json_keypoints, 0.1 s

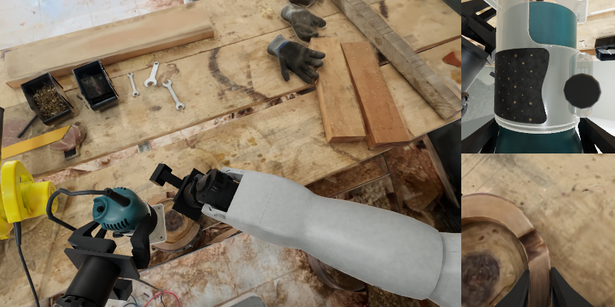R 529 -117 57, 37 37 -85, 69 -72 -2, 19. L 477 -23 215, 78 -45 -43, 49 87 -2, 71. Camera 324 -163 678, 39 -17 -90, -39 -92 0
{"right": {"points": [484.9, -162.0, 158.8, 515.8, -103.0, 57.0, 542.8, -131.5, 56.3]}, "left": {"points": [382.8, 31.4, 266.8, 498.8, 17.2, 213.7, 454.2, -62.4, 215.9]}}

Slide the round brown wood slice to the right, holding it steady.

{"right": {"points": [501.6, -175.2, 155.6, 538.1, -120.9, 54.5, 552.8, -134.4, 54.5]}, "left": {"points": [390.6, 20.8, 267.3, 496.7, -12.0, 215.4, 471.8, -55.7, 216.4]}}
